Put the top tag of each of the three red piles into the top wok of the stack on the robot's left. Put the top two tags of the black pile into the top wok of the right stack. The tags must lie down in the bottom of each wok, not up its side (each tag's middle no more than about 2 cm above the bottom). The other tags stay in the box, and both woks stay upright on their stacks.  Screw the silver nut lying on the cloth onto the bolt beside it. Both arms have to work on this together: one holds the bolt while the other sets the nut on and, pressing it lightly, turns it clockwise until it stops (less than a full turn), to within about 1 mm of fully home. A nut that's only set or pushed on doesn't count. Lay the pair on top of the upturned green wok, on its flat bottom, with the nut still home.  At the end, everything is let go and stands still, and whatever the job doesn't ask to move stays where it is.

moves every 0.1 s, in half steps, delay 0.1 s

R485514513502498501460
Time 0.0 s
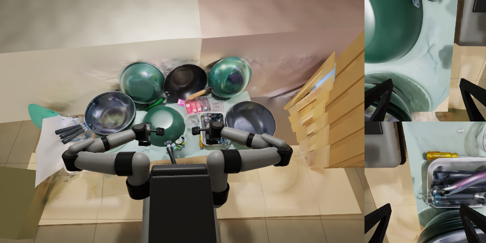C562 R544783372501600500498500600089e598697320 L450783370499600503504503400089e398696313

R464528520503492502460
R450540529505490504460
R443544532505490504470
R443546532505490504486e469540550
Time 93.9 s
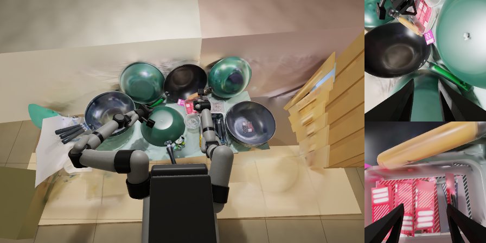C562 R533817451492582557599503510055e543755344 L458775414560558556459582460032e399705319

R499508507
R499504507
R501502506
R501504506
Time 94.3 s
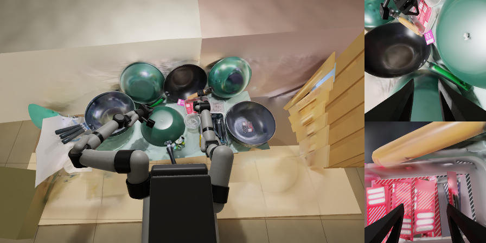C562 R533819451492582557599503510055e542755345 L458775414560558556459582460032e399705319

R501506506
R501504506
R501498506
R499492507
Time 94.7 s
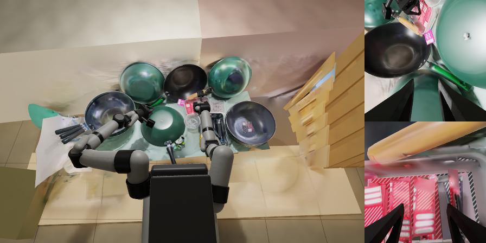C562 R534821451492582557599503510055e542755345 L458775414560558556459582460032e399705319

R499492507
R499492507
R501492506
R499496504
hold
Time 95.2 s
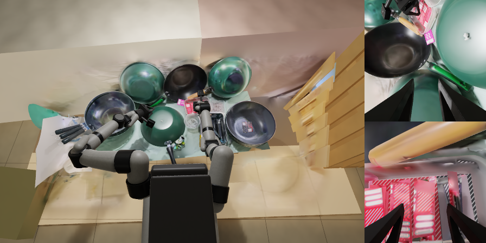C562 R534821452492581558599503510055e542754345 L458775414560558556459582460032e399705319

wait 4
R501502498
R500506500
R500508500
R501508498
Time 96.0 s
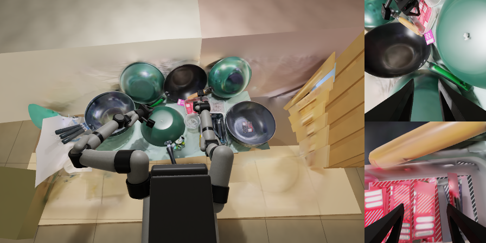C562 R534822452492581558599503510055e542754346 L458775414560558556459582460032e399705319

hold
hold
hold
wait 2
R500504500501500498483
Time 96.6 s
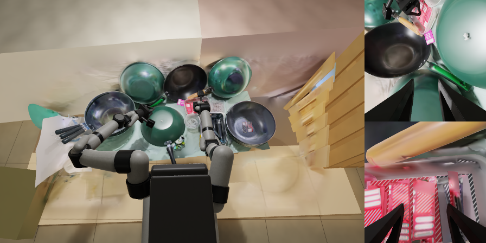C562 R534822452492581558599503510055e541754346 L458775414560558556459582460032e399705319

R500506500501500498483
R498508499500500500492
R500508497
R501506498
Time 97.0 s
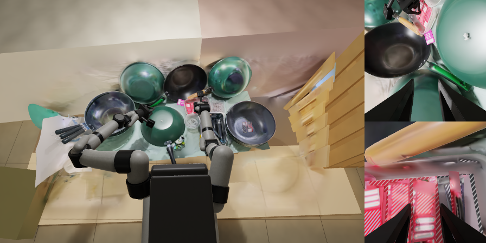C562 R533823452492581558599503510037e541754346 L458775414560558556459582460032e399705319

R500506500
R500506500
hold
hold
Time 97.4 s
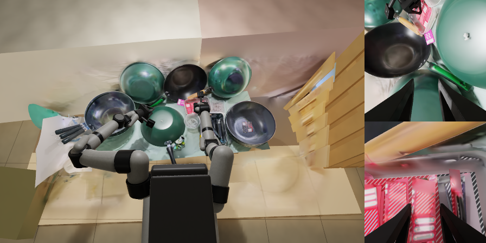C562 R534824452492581558599503510037e541754346 L458775414560558556459582460032e399705319

hold
hold
hold
R500500500500500500488
R500500500500500500488
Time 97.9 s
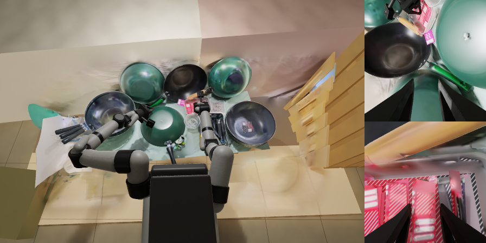C562 R534824452492581558599503510032e541753346 L458775414560558556459582460032e399705319

R500500500500500500494
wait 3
R501500498500500500506
hold
R500504497
hold
hold
R500494500
R501492498
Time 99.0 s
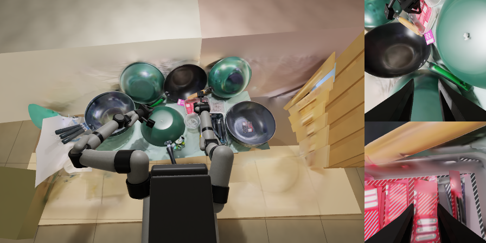C562 R534823452492581559599503510030e541754346 L458775414560558556459582460032e399705319

R500482497
R502478497
R499464494
R498448493
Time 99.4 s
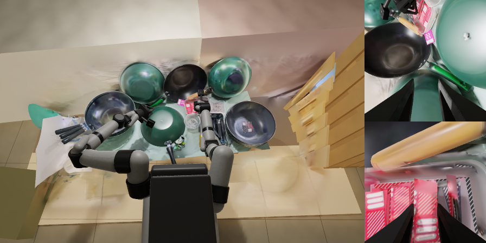C562 R533818452491581558599504510030e542755345 L458775414560558556459582460032e399705319

R491438488496492505500
R486436482494484511500
R486438479493482512500
R494464485496488505500
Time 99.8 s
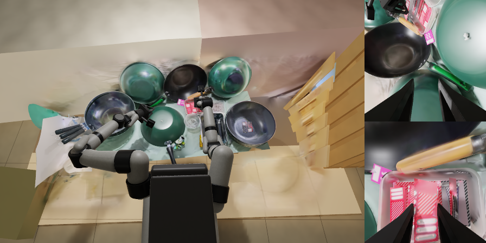C562 R531804449481582555598511517030e546756343 L458775414560558556459582460032e399705319

R481462485497486508500
R466450476495480514500
R467442477496478515500
R460454477496478512500
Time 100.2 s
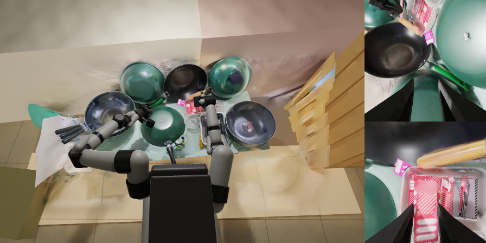C562 R526797446470581550595519527030e550756343 L458775414560558556459582460032e399705319

R446470468493478512500
R439478468495478514500
R440482469495480514500
R440488469495480514500
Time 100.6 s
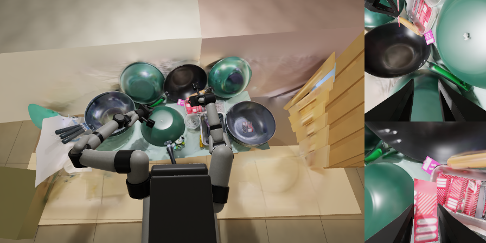C562 R515791440453578541586530540030e553754343 L458775414560558556459582460032e399705319

R433490466495480514500
R456492479497486508500
R457492477495486509500e509490505
R442490470494482511500e509486507
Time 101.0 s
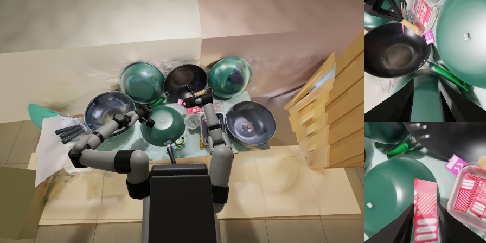C562 R503789434441575532577540549030e553754343 L458775414560558556459582460032e399705319

R435492470496480512500
R464496485498488506500
R462498481497488508500
R445494473496484512500
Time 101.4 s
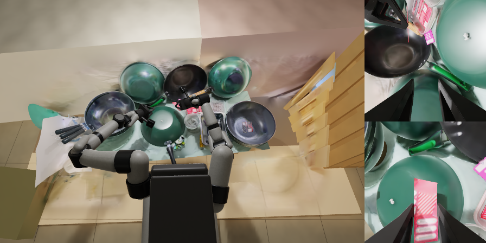C562 R494787430434571524569546556030e554752344 L458775414560558556459582460032e399705319

R429492465493478515500
R458494480495486509500e504484511
R455488483498488509500 L507506508
R450490479498486509500 L513512513
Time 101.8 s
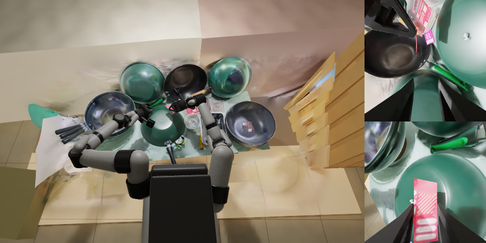C562 R482786424426565513558554561030e553750346 L458776414560558556459582460032e400706319

R459498478497486508500 L514510511
R463496482497488508500 L519516515
R467490487499490507500 L517522523
R475494490499494504500 L515516517
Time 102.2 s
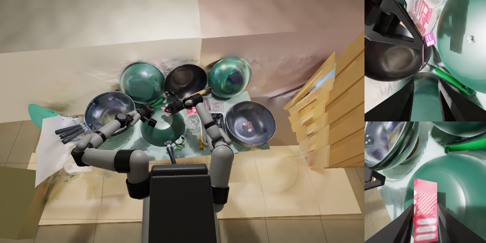C562 R475786420422562506550558564030e552749347 L462778417561557555459582460032e401708322

R481498492500496503500 L513514515
R485498493499496502500e504486508 L508514519
R485498493e504486508 L510514520
R494498498500498500500 L512512514
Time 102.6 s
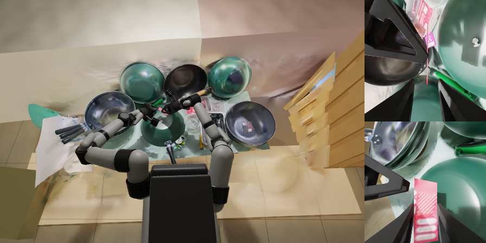C562 R470784418419559501545561565030e551748348 L465781419561557555459582460032e402712325

R502502504 L506508515
R505504504 L503508512
R503504502 L503508512
L503508512
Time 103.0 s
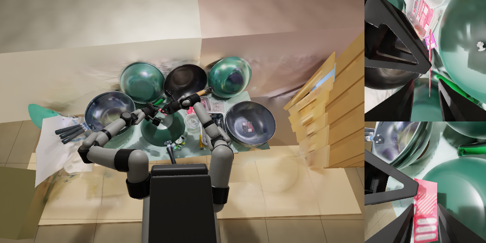C562 R471784418419559502546561565030e551747348 L467782421561557555459582460032e404714326

R503502502 L503508512
L501506511
L498504509
L495502506
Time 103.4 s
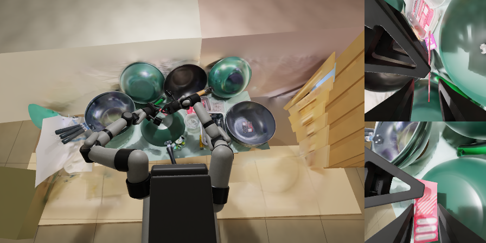C562 R471785418419559502546560565030e552747348 L468783422561557555459582460032e404715327

L495502506
L495502506
L496500505
hold
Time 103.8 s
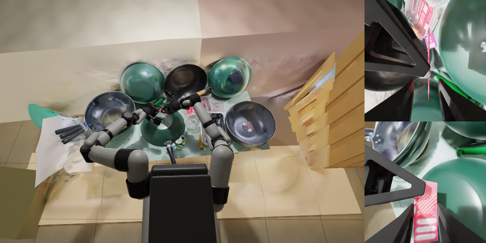C562 R471785419419559502546560565030e552747348 L467784422560557556459582460032e404715327

hold
hold
L500500500500498500468
L500500500500498500468
L501500498500500500483
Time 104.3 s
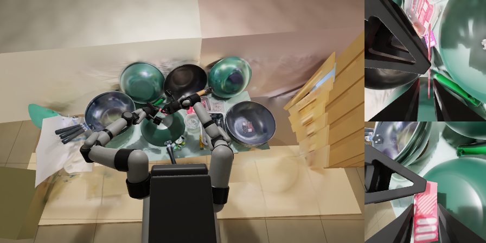C562 R471784419419559502546560566030e552747348 L466784423559558556459581459001e404715327

L504498498
L504498498
L504498498
L504496498
L503496500
L503496500
L504498498
L503498500
L503496500
L503498500
hold
R500500500500500500529
R500500500500500500529
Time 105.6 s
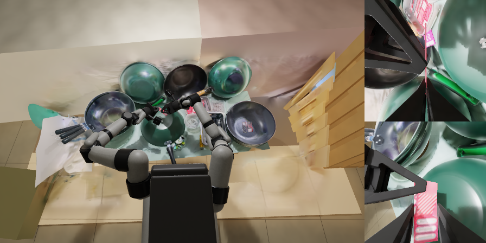C562 R471784419419559502546560566041e552747348 L467783423560557557459582460001e404715327

R500500500500500500517 L497504500
L492506501
L493506499
L494504501
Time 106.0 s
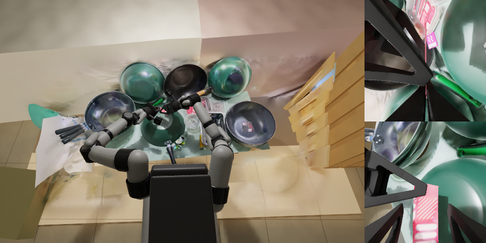C562 R471784419419559502546560566057e552747348 L468783423560557557460582460001e404715327

L494504501
R509490502 L489508501
R518480503 L485508503
R535490514502506494500 L472500501496494502500
R540494526506512489500 L467486497494488501500
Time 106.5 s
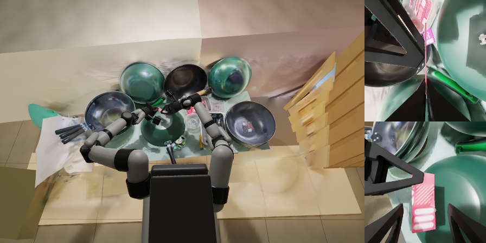C562 R473785418421561502547560565057e553747348 L464785423558558557459581459001e404715327

R555502537508518486500 L447478497490478503500
R562508538508522483500 L426474504489472504500
R550510526503518487500 L440482502492478504500
R548512527504518488500e512498497 L440488502491478505500
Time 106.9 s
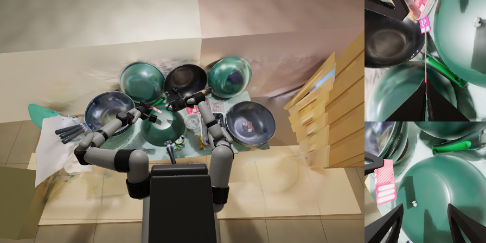C562 R484786425429568515561551560057e555748347 L452780423548563561466578447001e401709323

R559512535507520485500e514498498 L438492498486474505500
R552508530505516486500 L447488500492480504500
R553506533507518485500 L439488503494478505500
R559512535506522482500 L433494501489474504500
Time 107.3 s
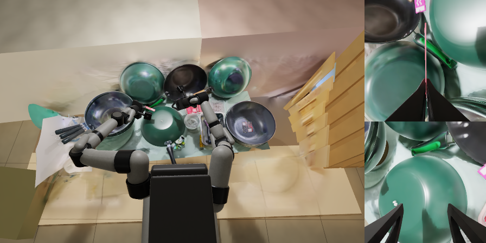C562 R494788431439575526573541554057e556748347 L442779423537568563473573437001e399704319

R551510529504518488500 L444494500490478503500
R545508527504516488500 L442494500489478504500
R555510533505520484500 L436494501489474504500
R551510529504518488500e506494502 L445492503492478504500
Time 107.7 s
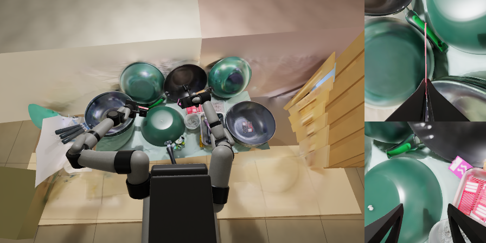C562 R506790438452580537584530545057e556748346 L430779423525574562483567427001e399702317

R546514528504518488500e503494502 L440496502491478505500
R556516536508522483500 L432502503489474504500
R544510531508518486500 L442502503492478504500
R536520528507518488500 L440506502492476504500
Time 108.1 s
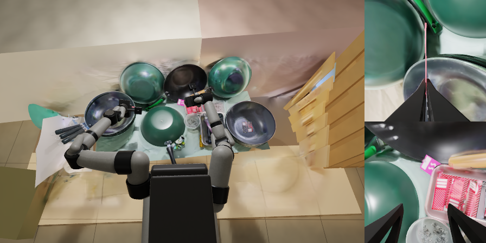C562 R516794443466583545592519535057e555749347 L419780423514579559493561421001e398700317

R541540529507522485500 L436512504489472504500
R531534519503518490500 L448508505492478504500
R522540514503518490500 L458516503493480502500
R523548523508520486500 L450526502490474503500
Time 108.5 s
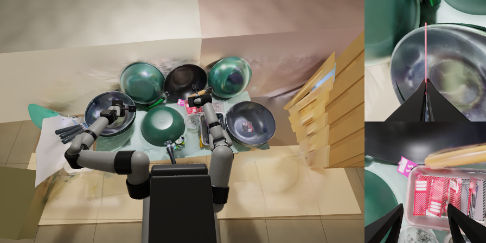C562 R522801447479584550596510525057e552750347 L408782423503583556503556417001e399700317

R515544514506516489500e456522494 L455524503490478503500
R511550506502510494500e461520495 L457532497489478501500
R499556504500506500500 L451540498489474501500
R496542505 L458534498490478503500
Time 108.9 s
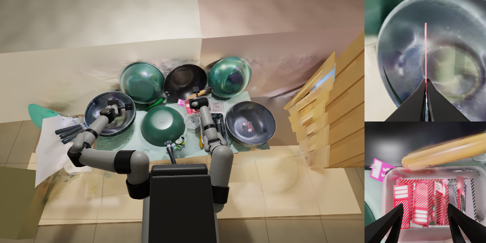C562 R525813450491583555599500515057e546752346 L397788423491587549517550415001e400704321

R504530505 L462538496489478501500
R501522511 L457544500489474501500
R497514508e482502501 L464536497492480501500
R496508505e484506498 L476540494494488501500
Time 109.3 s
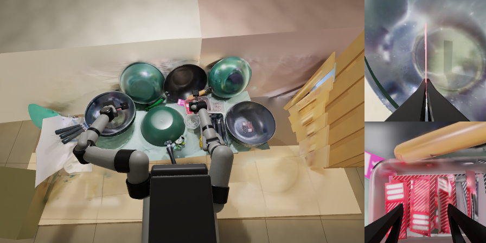C562 R527819450492584554599500514057e544752347 L389794423483589542529545415001e402708324

R492506504 L480538500496494502500
R492508501 L478536498496494502500
R499506502 L488528499
R501500506 L494524501
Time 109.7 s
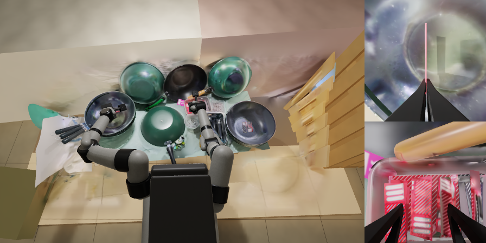C562 R526821450492584554599500514057e542752347 L383802422479590538533543416001e404713327

R499498504 L500520503
R498494506 L502520501
R498492506 L502516504
R498492506e488506496 L502512504
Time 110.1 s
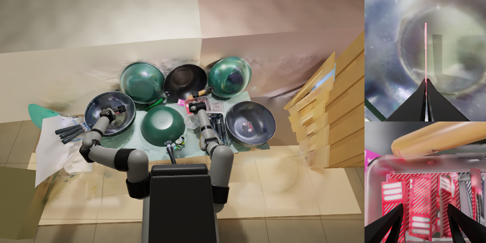C562 R526822450492584554599500514057e542752347 L382805422480591537534542416001e404715328

R499496504e488508496 L504510505
R494502498 L504512505
R496506495 L502512507
R502504497 L504510505
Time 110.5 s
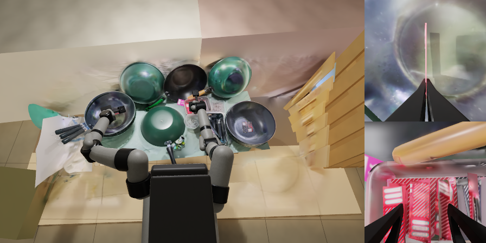C562 R526821451492583555599500514057e541752347 L381807421480591536534541416001e405717328

L505504506
L507500508
L505500506
L505500506
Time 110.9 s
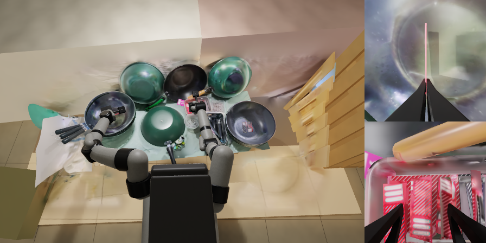C562 R526821450491583555599501514057e540753347 L381808422480591536534541415001e405718329

R500496503 L505500506
L503500502
hold
hold
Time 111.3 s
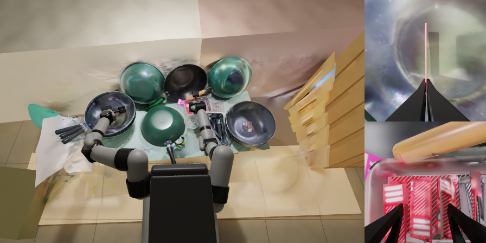C562 R526821450491583555599501514057e540753347 L382808422480591537533542416001e405718329

hold
R500502500500500500492 L502500501500500500532
R500506500500500500492 L502500501500500500532
R500508500 L500500500500500500523
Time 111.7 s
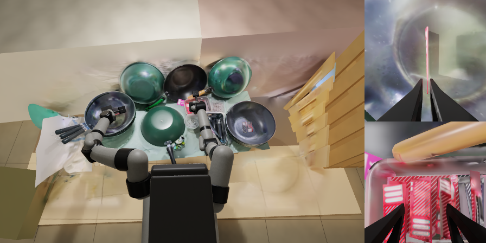C562 R526821450491583555599501514049e540753347 L382808422480591538533542416027e405718329

R499508502 L500500500500500500505
R500510503
R500506503
R499500504
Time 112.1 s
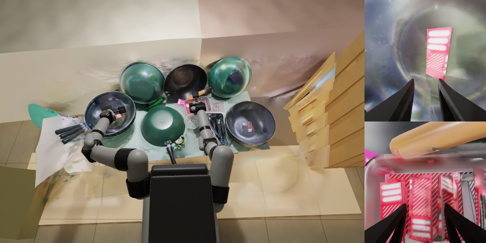C562 R526824450491584554599501514049e540752347 L382808422480591538533542416032e405718329

R499498504
R499498504
R500498503
hold
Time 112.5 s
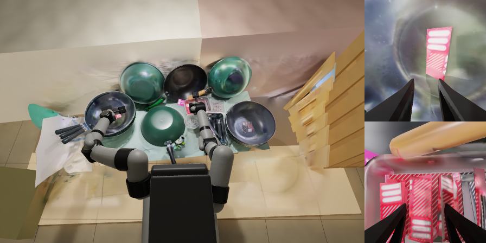C562 R526823450491583554599501514049e540752347 L382808422480591538533542416032e405718329

hold
hold
hold
hold
R499500502500500500473
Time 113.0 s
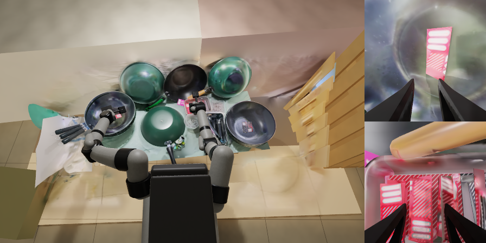C562 R526823450491583555599501514049e540752347 L382808422480591538533542416032e405718329

R499498502500500500473
R500500500500500500487
R500500500500500500495
R501502498500500500495
